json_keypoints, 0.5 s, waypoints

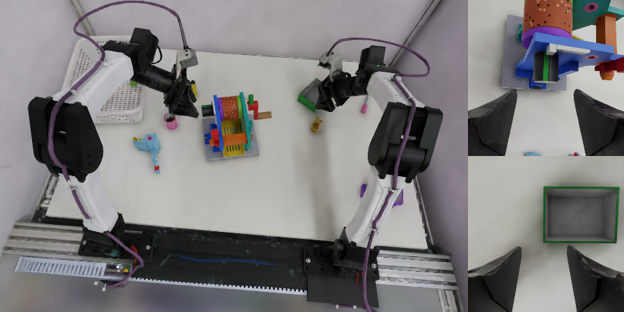R 505 -273 76, 43 56 -71, 79 -61 0, 55. L 372 126 175, 6 -85 -53, -92 -25 29, 67. Camera -122 -14 829, 46 2 -89, 7 -100 1
{"right": {"points": [452.5, -340.4, 161.2, 475.0, -250.6, 76.2, 534.3, -296.4, 76.5]}, "left": {"points": [363.8, 227.6, 238.0, 331.2, 115.0, 187.5, 411.9, 136.7, 162.3]}}

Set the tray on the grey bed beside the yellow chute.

{"right": {"points": [463.7, -326.8, 141.3, 496.4, -244.7, 56.6, 535.0, -274.5, 56.6]}, "left": {"points": [364.8, 227.5, 237.5, 331.1, 115.0, 187.2, 412.4, 136.6, 161.3]}}
